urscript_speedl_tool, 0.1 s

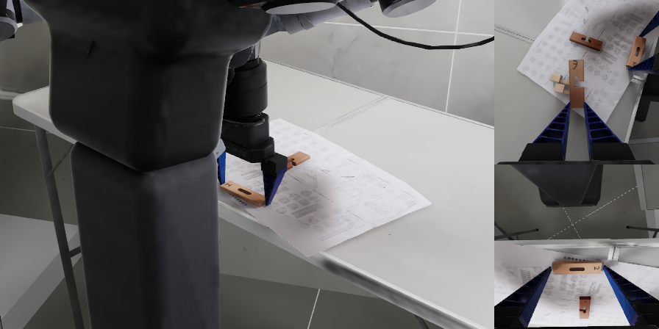R -4 629 1113, 0 100 0, -74 0 68, 103. L -73 591 1308, 50 85 -18, -33 0 -95, 28. Camera 643, 0 46 89, 100 0 0

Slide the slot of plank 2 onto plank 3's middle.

speedl(in_tool([0.000, 0.000, 0.000, 0.00, 0.00, 0.00]), a=5) # right
rq_move(60) # right
speedl(in_tool([0.000, 0.000, 0.000, 0.00, 0.00, 0.00]), a=5) # left
rq_move(213) # left
